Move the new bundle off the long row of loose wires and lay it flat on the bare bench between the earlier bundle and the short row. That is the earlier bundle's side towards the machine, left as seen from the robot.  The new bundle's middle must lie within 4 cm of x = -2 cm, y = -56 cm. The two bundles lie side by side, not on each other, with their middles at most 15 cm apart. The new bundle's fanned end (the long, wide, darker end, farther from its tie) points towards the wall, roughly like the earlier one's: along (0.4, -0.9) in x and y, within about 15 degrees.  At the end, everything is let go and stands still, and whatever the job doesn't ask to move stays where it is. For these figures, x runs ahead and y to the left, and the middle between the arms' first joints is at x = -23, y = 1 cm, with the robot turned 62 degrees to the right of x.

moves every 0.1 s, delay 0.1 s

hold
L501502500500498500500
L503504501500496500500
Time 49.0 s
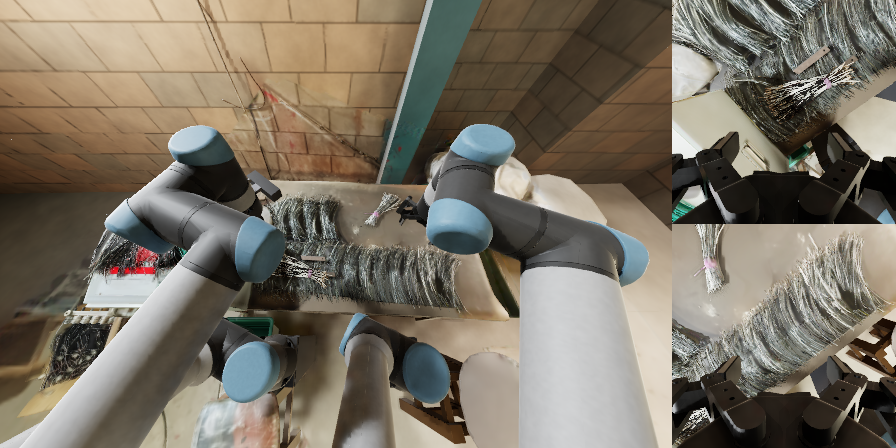C559 R556621313502600502573499432085 L447623312500600499576499435085

L505508501500492500500
L508512502500489500500
L510516502500486500500
L512520502499483500500
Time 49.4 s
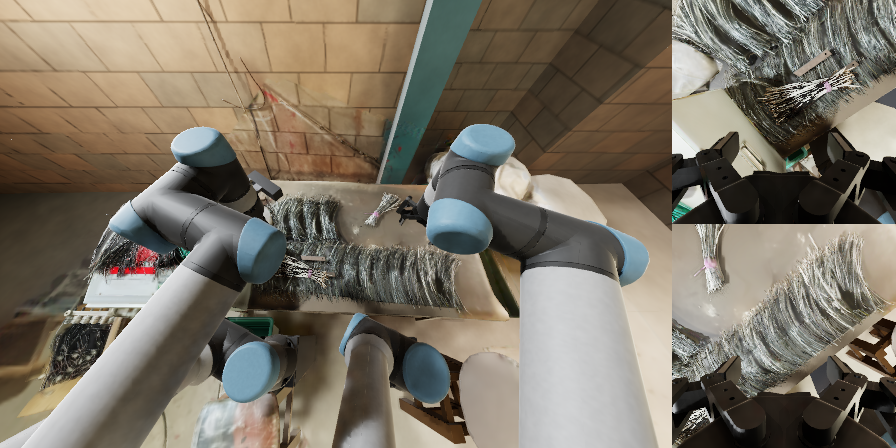C559 R556621313502600502573499432085 L449624313501600500581500442085

L514523502499480500500
L515526502499477501500
L517528502499474501500
L518531501499472501500
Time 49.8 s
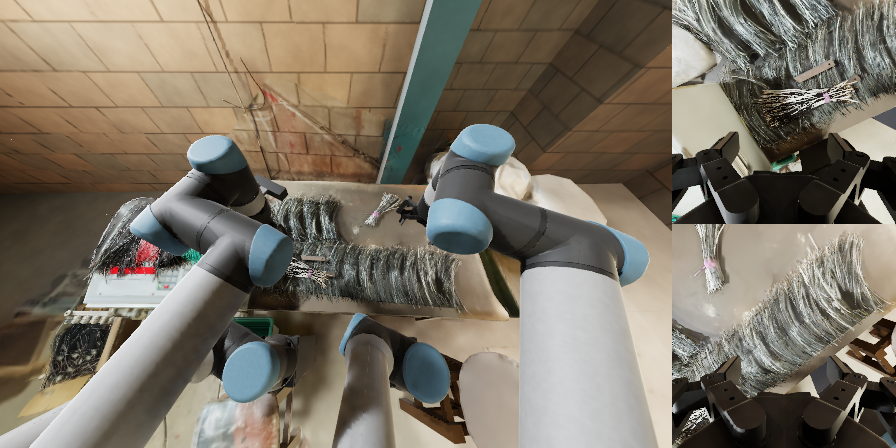C559 R556621313502600502573499432085 L452629314501600500589499455085

L519533500499470501500
L520535499500468500500
L521536498500467500500
L522537497500465500500
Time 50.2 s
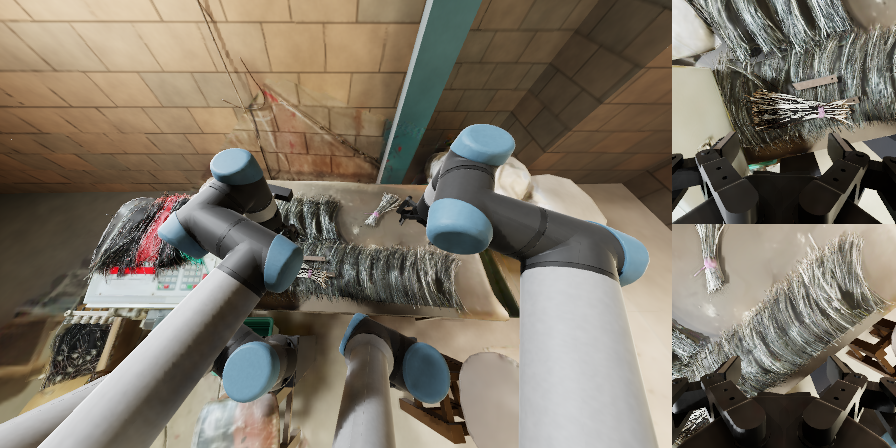C559 R556621313502600502573499432085 L457637314501600500598500483085

L522539496499464501500
L522539495499463501500
L521540494499462501500
L520540492499462501500
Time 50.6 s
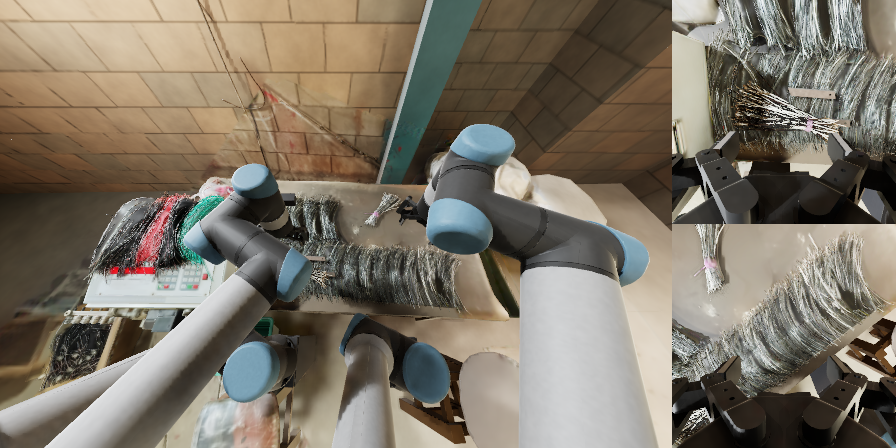C559 R556621313502600502573499432085 L463646313500600500599500513085

L520540491500462500500
L519540490500462500500
L518539489500462500500
L517538488499463501500
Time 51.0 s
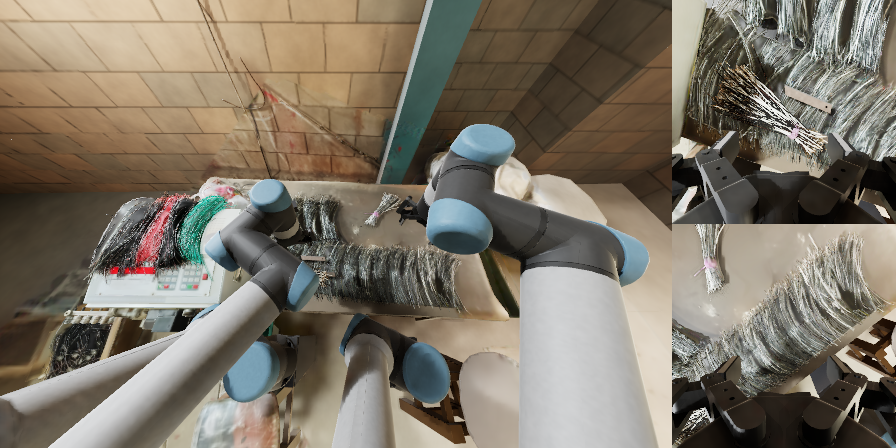C559 R556621313502600502573499432085 L467655311501600500590499544085

L516537487499464501500
L514536486499465501500
L513534486499466501500
L511533486500467500500
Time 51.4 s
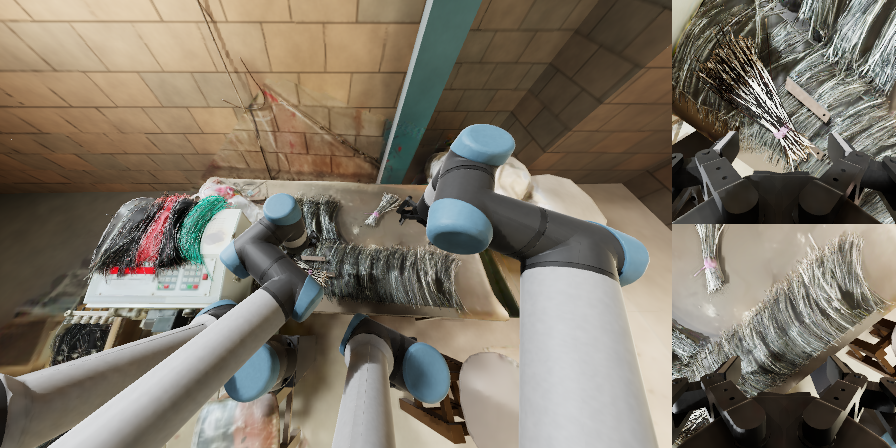C559 R556621313502600502573499432085 L471663309500600500573500568085

L510531486500468500500
L509529486500470500500
L507526487500473501500
L506524487499475501500
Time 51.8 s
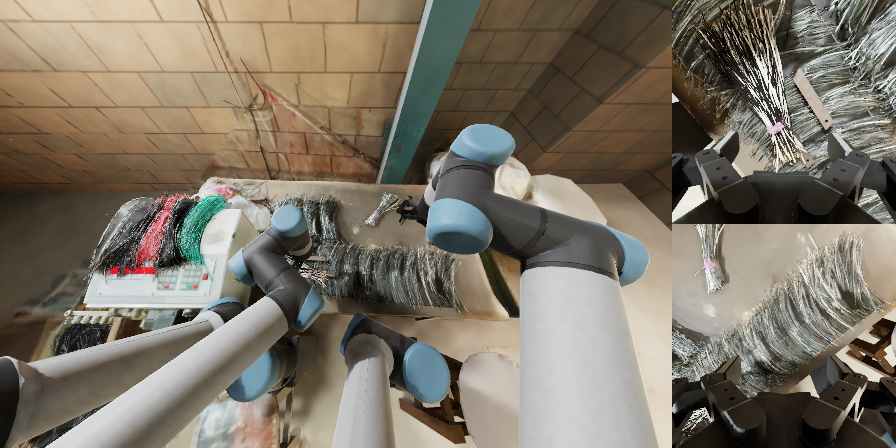C559 R556621313502600502573499432085 L474669306501600501554499584085

L505521488499478501500
L504519489499481501500
L503516491499484500500
L502514492500488500500
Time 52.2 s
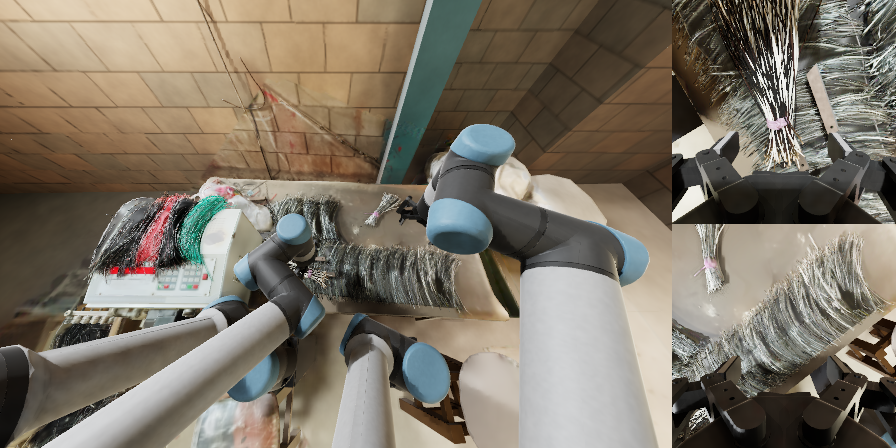C559 R556621313502600502573499432085 L475673303500600500539500592085

L501510494500491500500
L500508495500494501500
L499505496499497501500
L499504497
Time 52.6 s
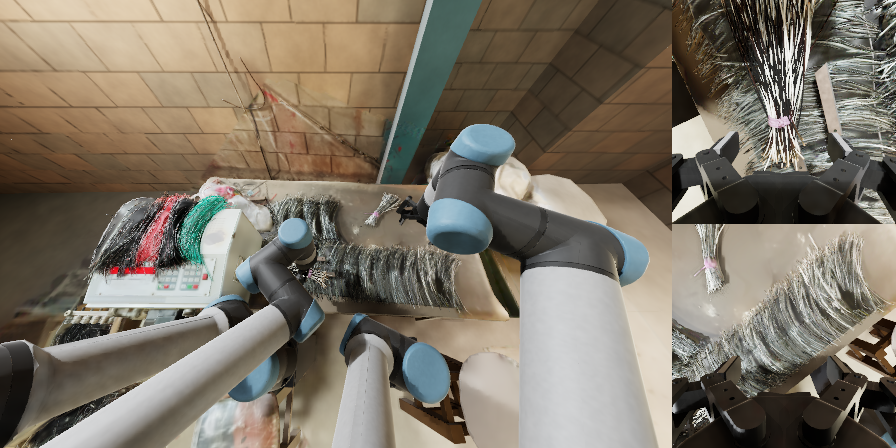C559 R556621313502600502573499432085 L476675303500600501533499594085

L499503498
L498503498
L499502498
L499502499
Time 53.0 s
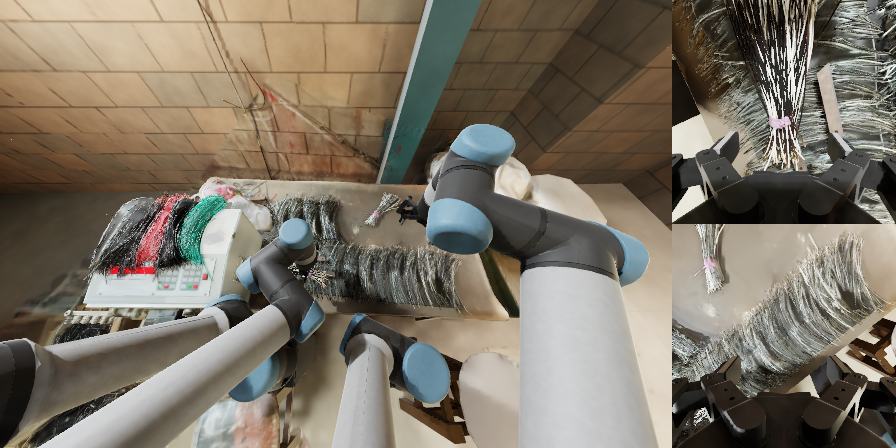C559 R556621313502600502573499432085 L476675302500600500533500594085

L499501499
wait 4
L501507501
L501523502501499500500
L501538502
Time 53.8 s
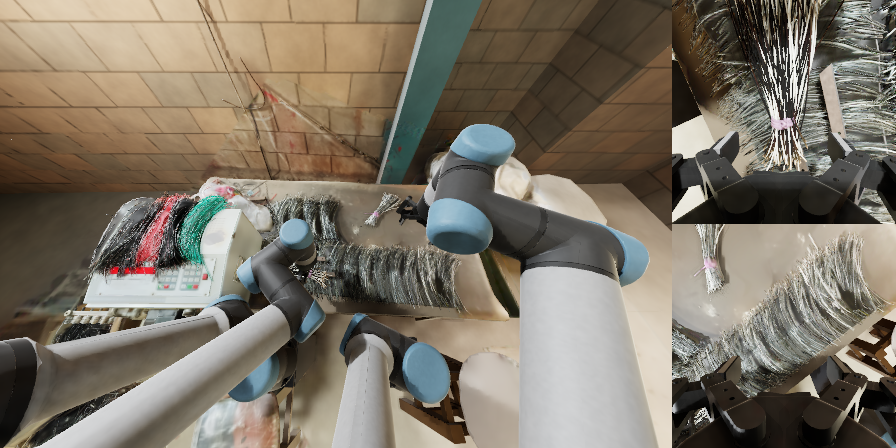C559 R556621313502600502573499432085 L475676302500600499533501594085

L500542501501498500500
L500533500
L499522500
L500512500
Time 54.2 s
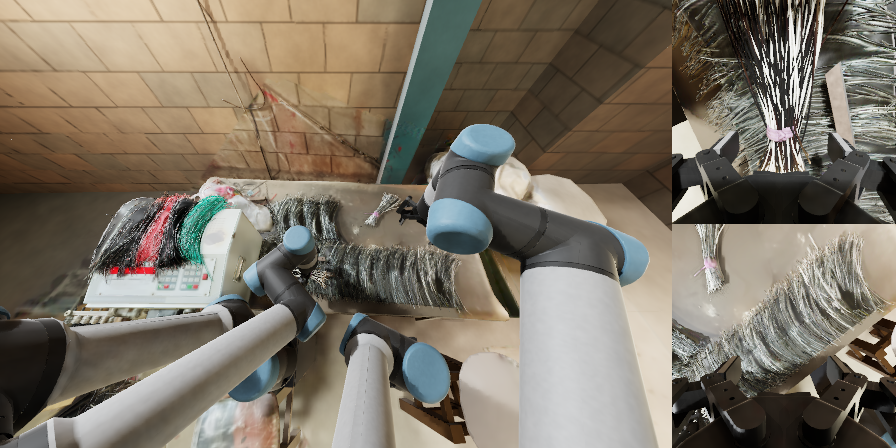C559 R556621313502600502573499432085 L475685302499600500532500595085

L500506501
L500502501
hold
hold
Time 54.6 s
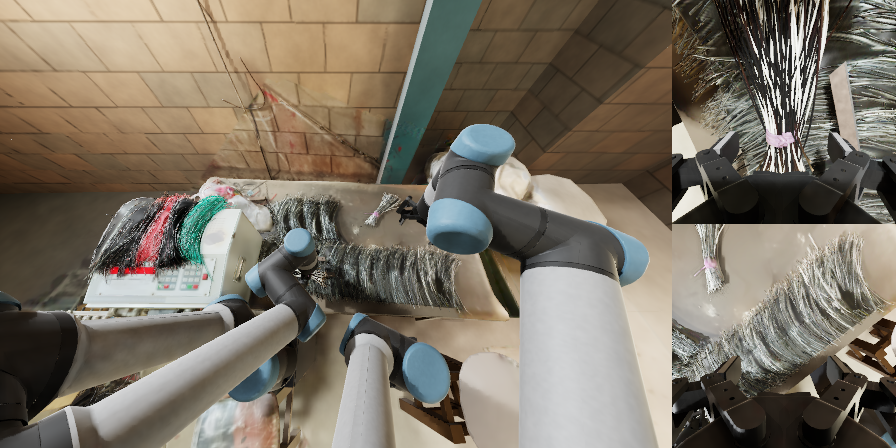C559 R556621313502600502573499432085 L475687302499600500531500595085

hold
hold
L500499500500500499460
L500499500500500499460
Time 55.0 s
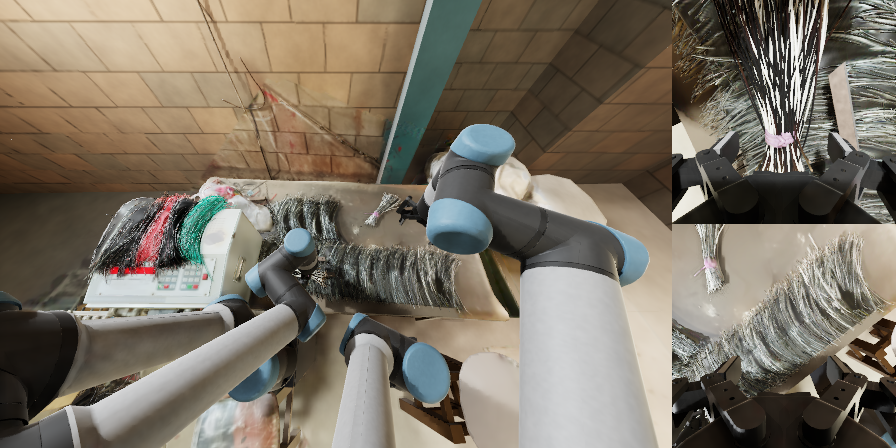C559 R556621313502600502573499432085 L475687302500600500531500595085

L500498500500500499460
L500498500
L500498500500500500460
L500498500500500500460
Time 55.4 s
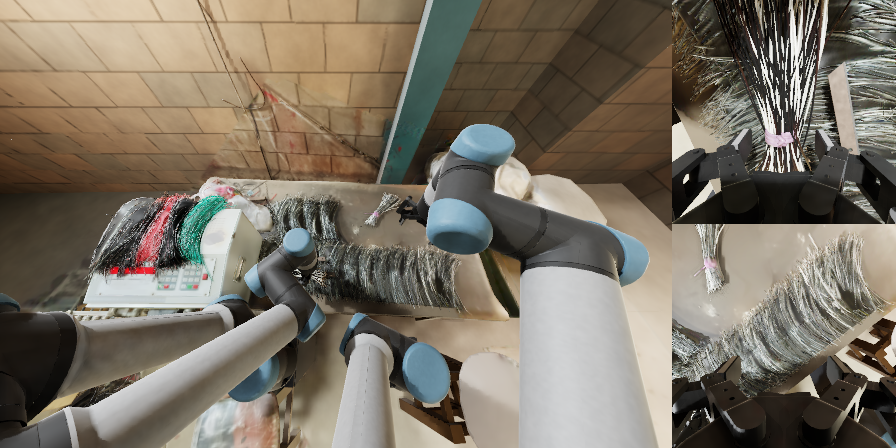C559 R556621313502600502573499432085 L475686302500600500531500595047

L500498500500500500460
L500498500500500500460
L501499500500500500461
L501499501500500500473
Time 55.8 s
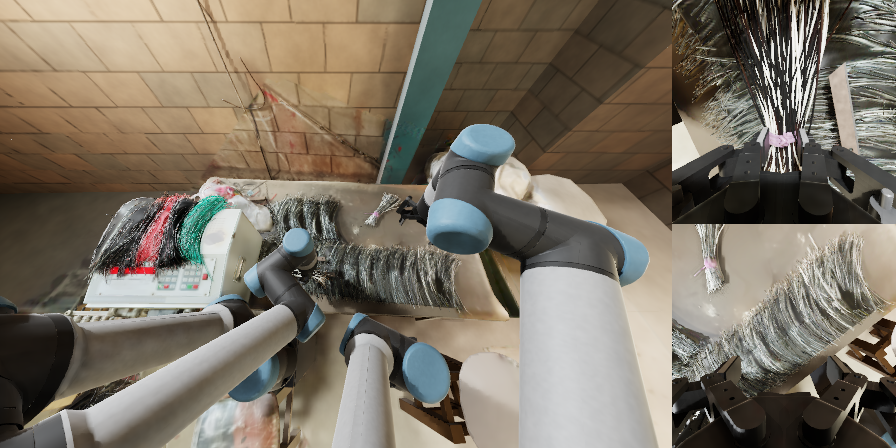C559 R556621313502600502573499432085 L475686302500600500531500595023

L501499501500500500478
L501500501500500500478
L501500500500500500478
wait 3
R504497500 L500495500
R508493500 L500489500
R512490500 L500483500
R512490500 L500483500
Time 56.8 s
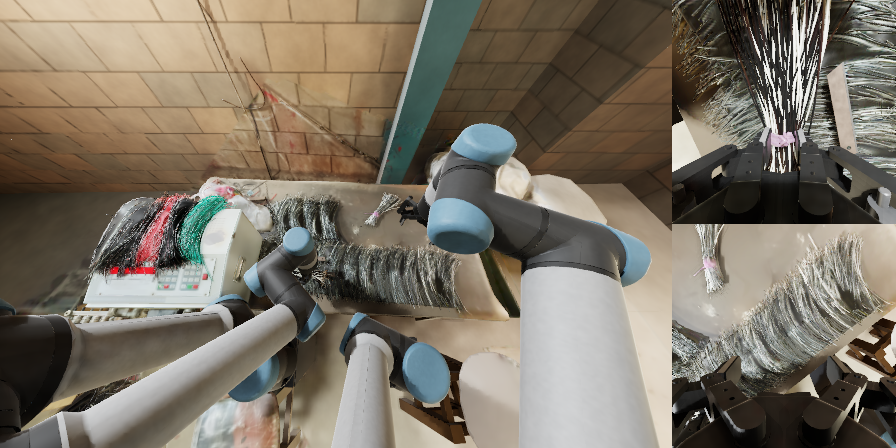C559 R558620313502600502573499432085 L475684302500600500531500595023

R513488501 L500481500
R514488501 L500479500
R515486501 L500477500
R517485501 L500476500
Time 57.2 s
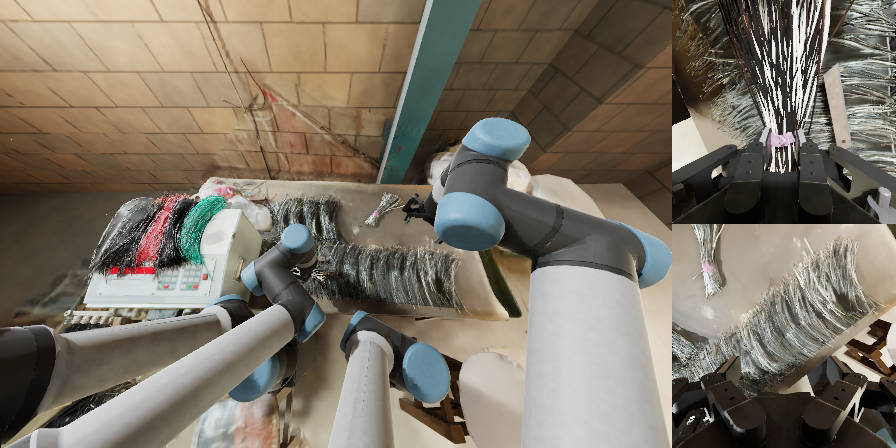C559 R561617313502600501573499432085 L475679302500600500531500595023

R515487501 L500479500
R511490501 L500484500
R507493501 L500490500
R504496501 L500494500
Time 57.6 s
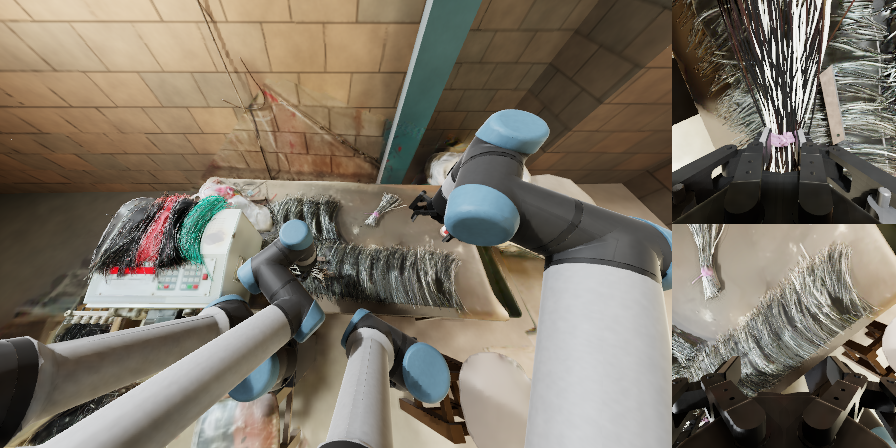C559 R564615313502600501573499432085 L475675302500600500531500595023

R502497501 L500497500
R501498501 L500498500
hold
hold
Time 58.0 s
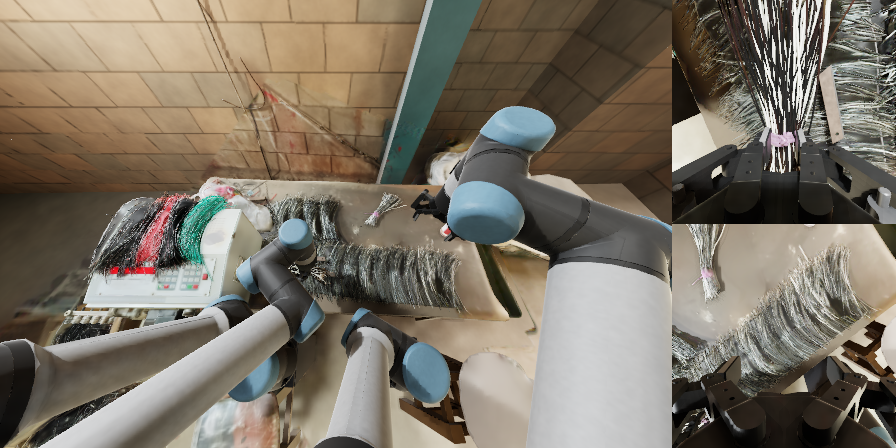C559 R564614313502600502573499432085 L475675302500600500531500595023

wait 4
L501499502500501500490
L505497506500504500490
L511494512500508500490
L518491521500513500490
L525489530500518501490
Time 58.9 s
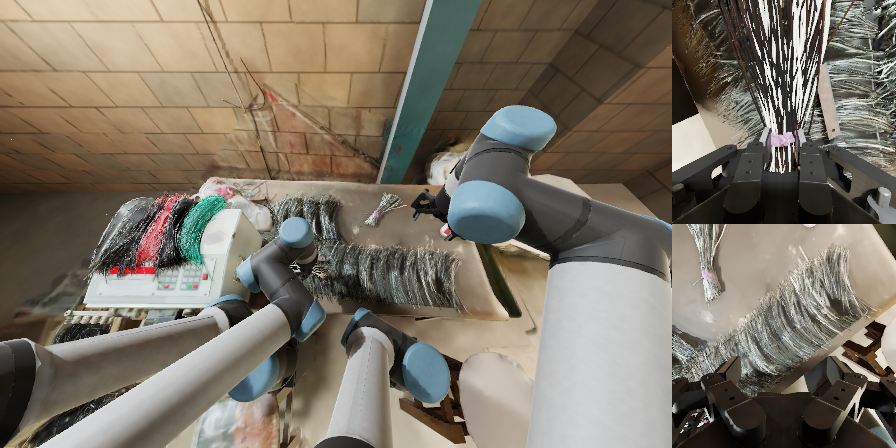C559 R564614313502600502573499432085 L477674304500600500535499594023

L532487539500523501490
L538486548500528501490
L543487555499532500490
L547489562499536500490
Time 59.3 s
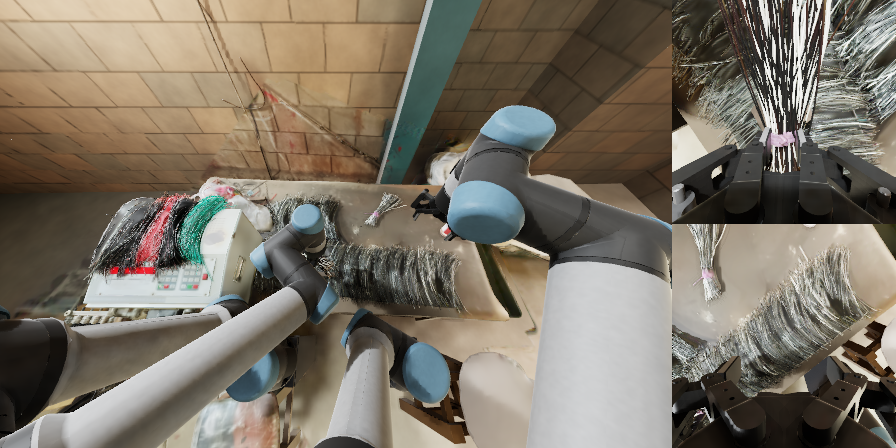C559 R564614313502600502573499432085 L487670315500600500556500583023

L551492568499539500490
L553496573500541500490
L554502577500542501490
L554507578500542501490
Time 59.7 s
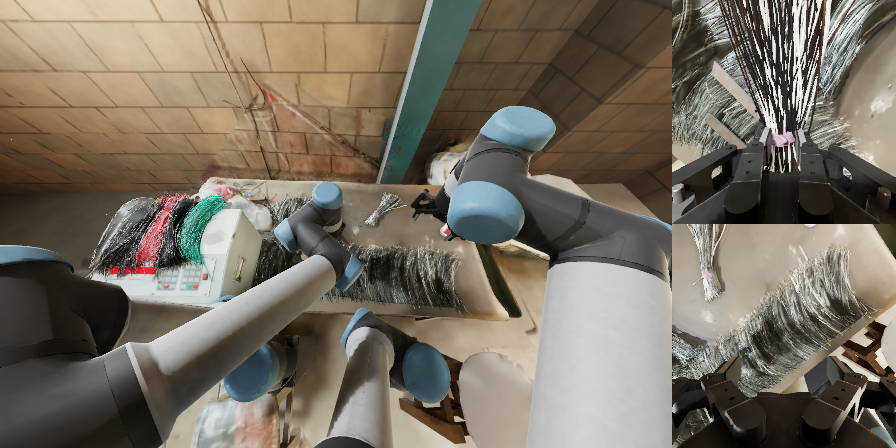C559 R564615313502600502573499432085 L500668332500600500580500559023

L552513579500542501490
L549518578500541500490
L546522575500540500490
L541525570500538500490
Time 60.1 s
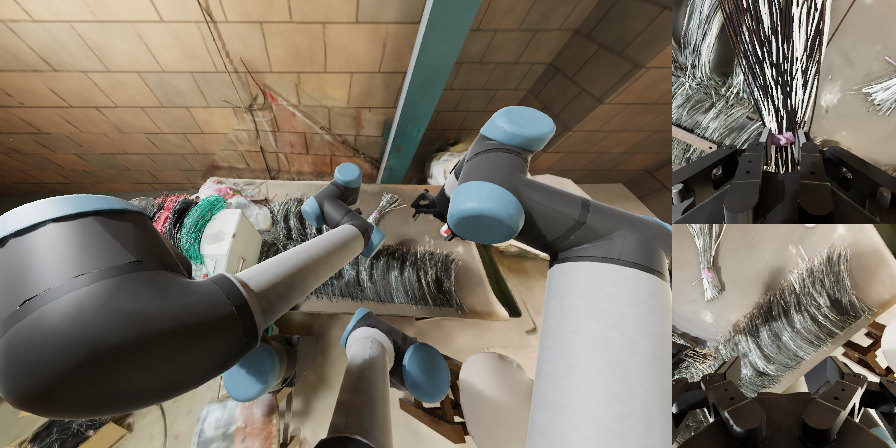C559 R564615313502600502573499432085 L512671351500600500596500528023

L537527565500535500490
L532527558500531500490
L526526549500526500490
L520523540500521501490
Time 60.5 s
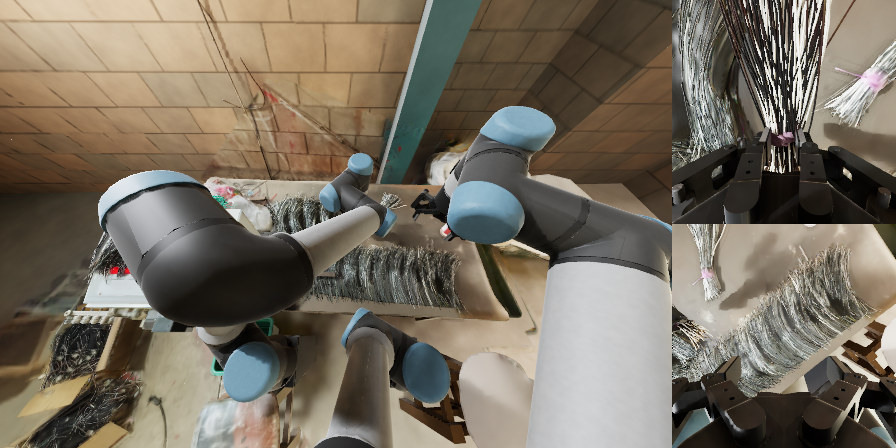C559 R564615313502600502573499432085 L520676365500600500600500502023

L514518529500515501490
L508513519500510501490
L504509511500505500490
L501506506
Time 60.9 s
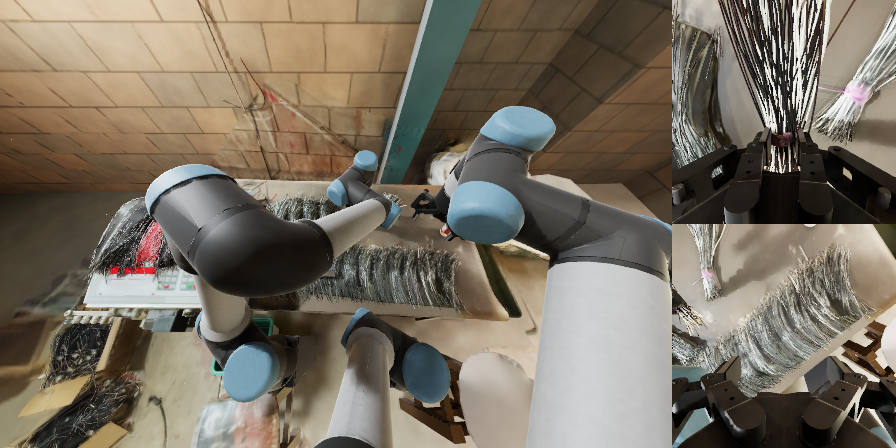C559 R564615313502600502573499432085 L524679370500600500600500492023

L499505503
L498504502
L498504501
L498503501
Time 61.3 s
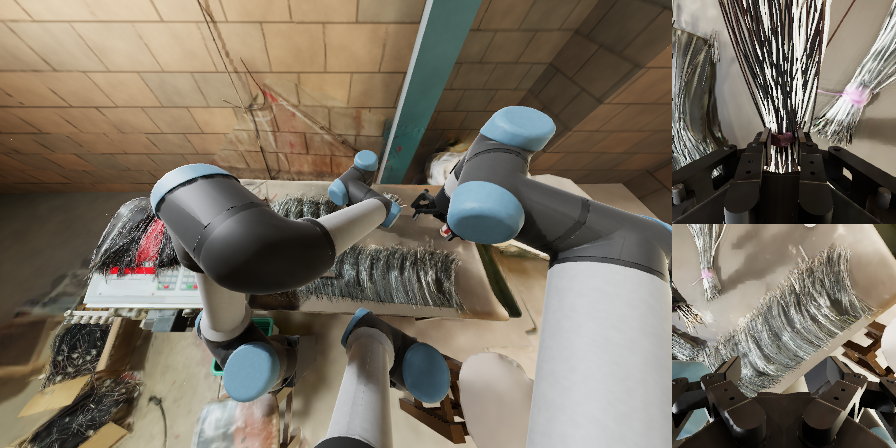C559 R564615313502600502573499432085 L524679371500600501600500491023

L499503501
L499502500
hold
hold
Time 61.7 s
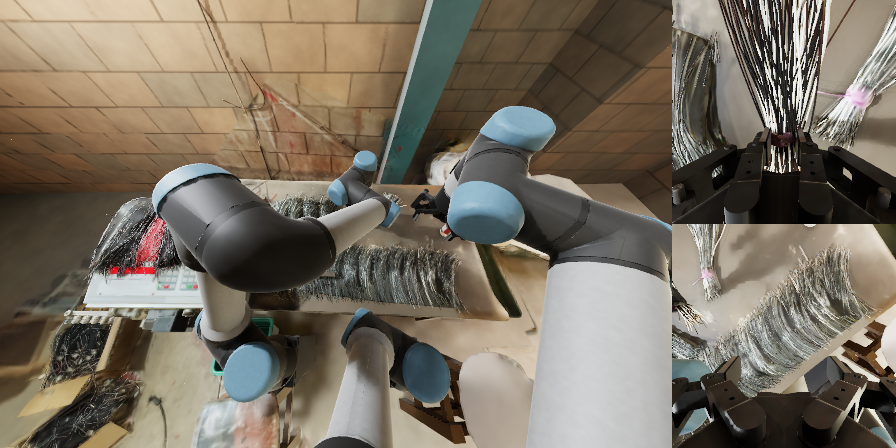C559 R564615313502600502573499432085 L523680371500600500600500491023

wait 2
L501515500
L501544500
L500559499
L500552499
L500538499
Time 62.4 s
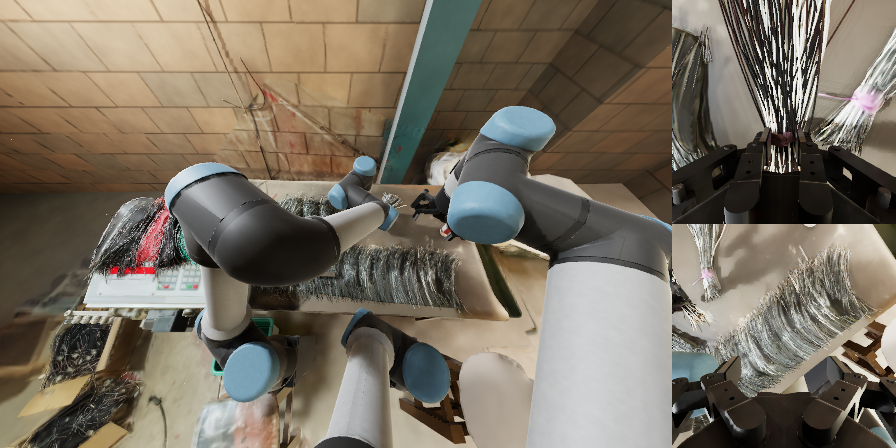C559 R564615313502600502573499432085 L523690371500600500600500491023

L500522499
L500511499
L500505499
L500503499
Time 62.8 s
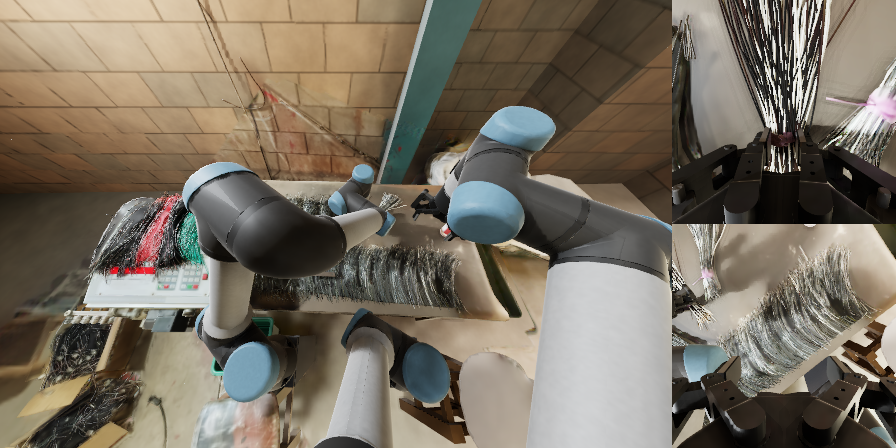C559 R564615313502600502573499432085 L523695371501600501600500491023

L500502499
hold
hold
hold
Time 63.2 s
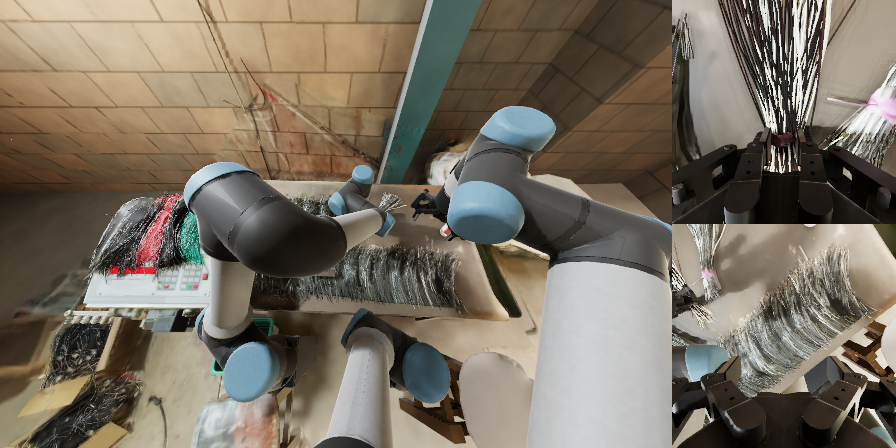C559 R564615313502600502573499432085 L523695371501600501600500491023

hold
L500499499499500501516
L500499499499500501516
L500498499499500501516
L500498500500500500516
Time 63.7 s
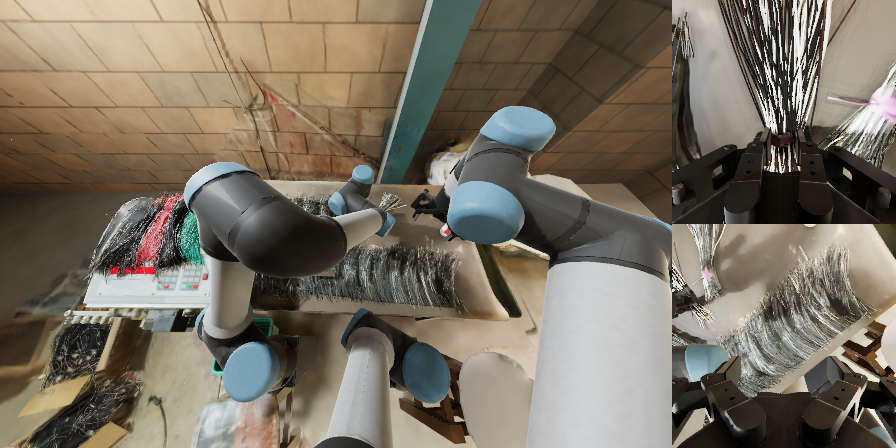C559 R564615313502600502573499432085 L523695371500600500600500492024

L500492501500500500514
L501486502
L501480502
L502474502
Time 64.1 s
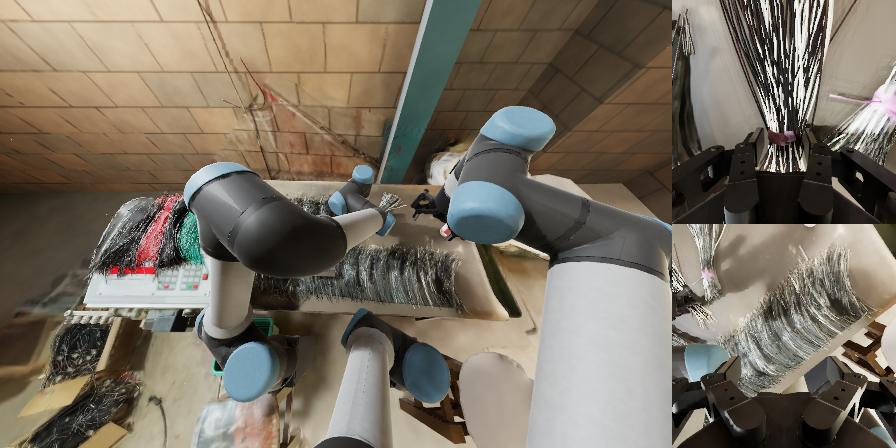C559 R564615313502600502573499432085 L523694370499600499600501492039

L502471503
L502473503
L503472503501500499540
L503471503501500499540
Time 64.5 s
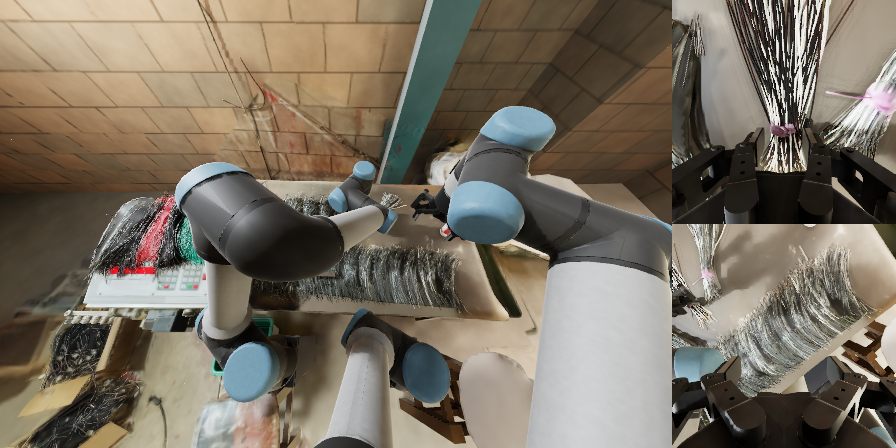C559 R564615313502600502573499432085 L523690370499600499600501492038

L503470503502500499540
L503469503502500499540
L503468503502500499537
L502468503501500499524
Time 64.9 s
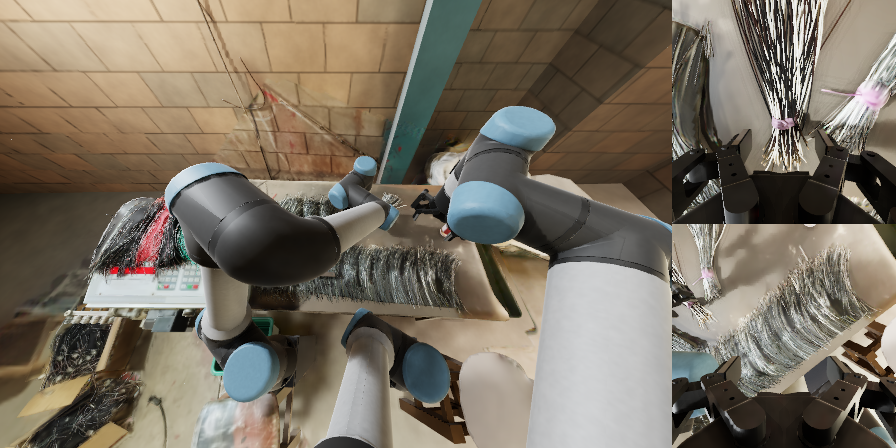C559 R564615313502600502573499432085 L523684370499600499600501492077

L502468504501500499510
L502474503501500499507
L502480503
L502485503
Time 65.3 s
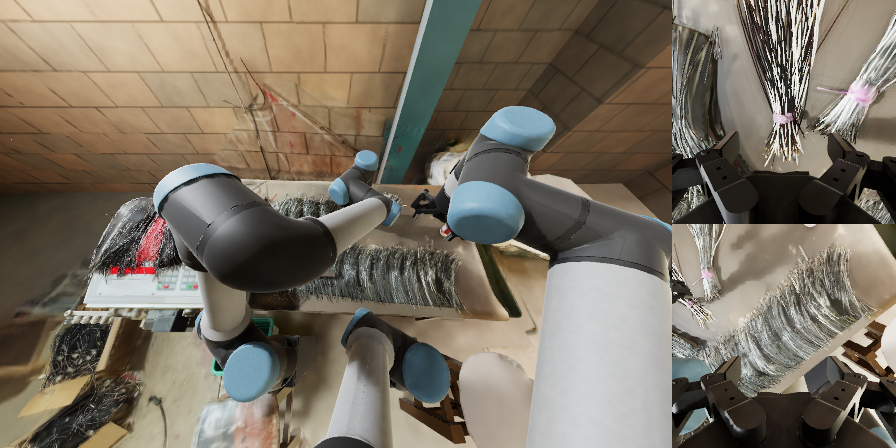C559 R564615313502600502573499432085 L523679370499600499600501492085

L502489503
L502491503
L502492503
L501494503
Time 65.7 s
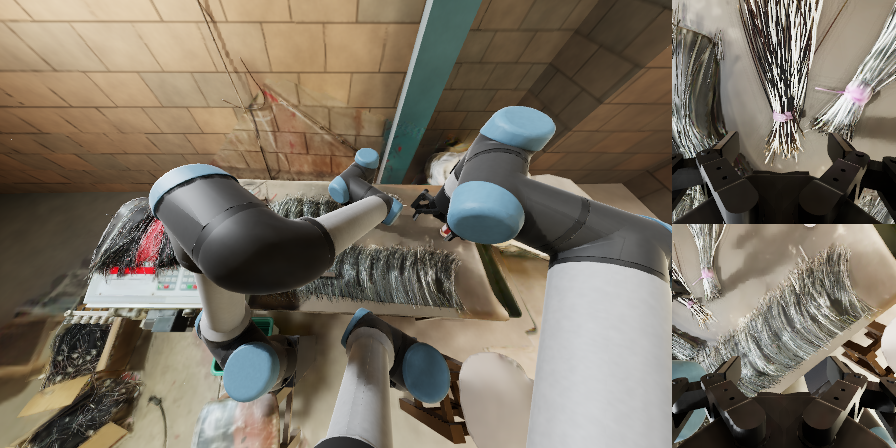C559 R564615313502600502573499432085 L523677371499600499600501492085

L500497502
hold
hold
L499502500
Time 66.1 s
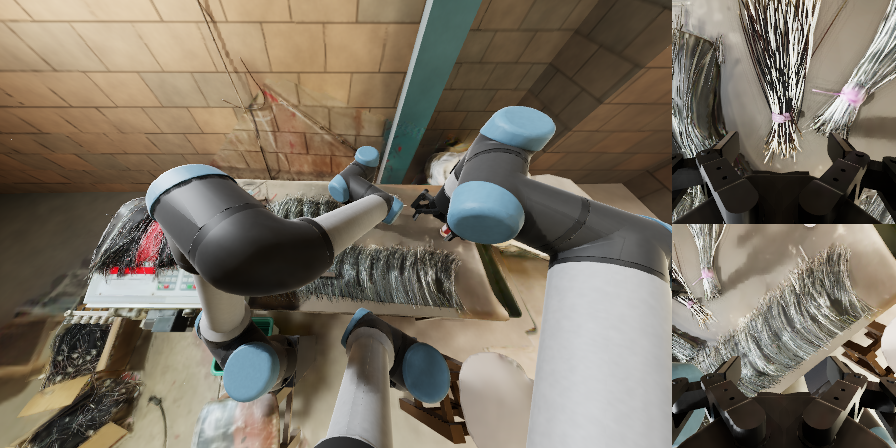C559 R564615313502600502573499432085 L524676371500600500600500492085

L499502500
L500502500
L500502499
L500502499
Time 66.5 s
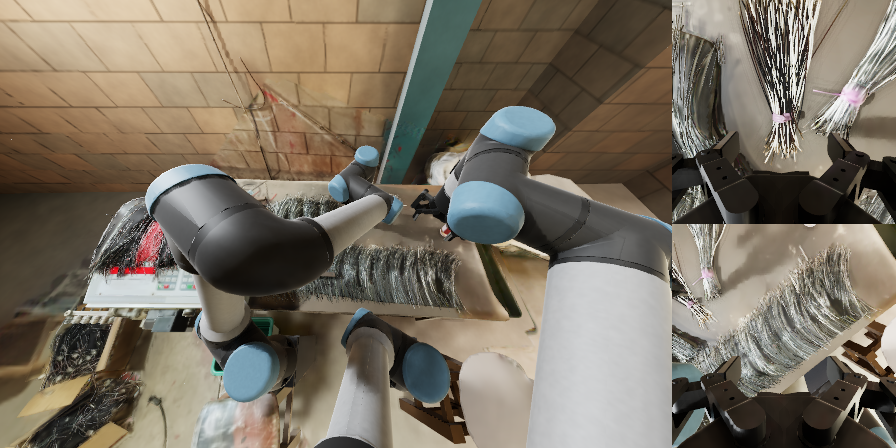C559 R564615313502600502573499432085 L523676371500600500600500492085

L500502499
L500502499
L500502499
L500502499
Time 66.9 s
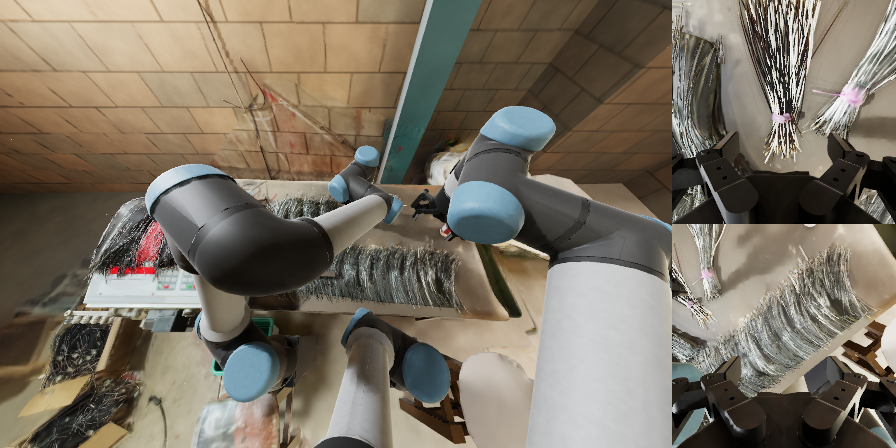C559 R564615313502600502573499432085 L523676371500600500600500492085

hold
hold
hold
hold
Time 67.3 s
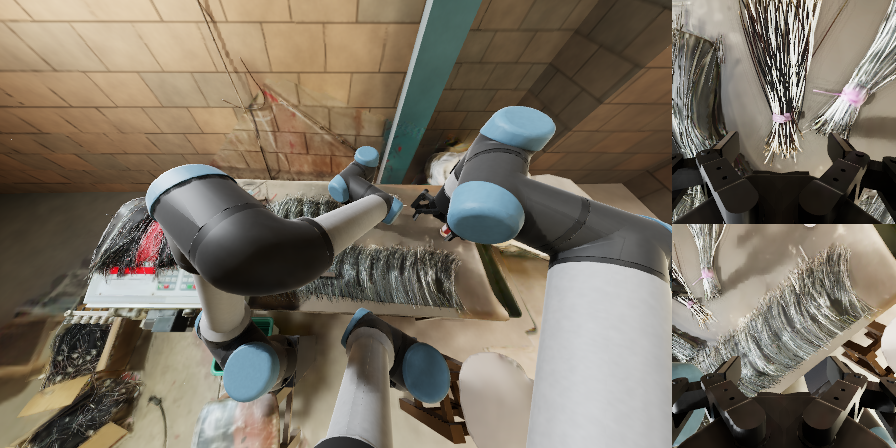C559 R564615313502600502573499432085 L523676371500600500600500492085

done
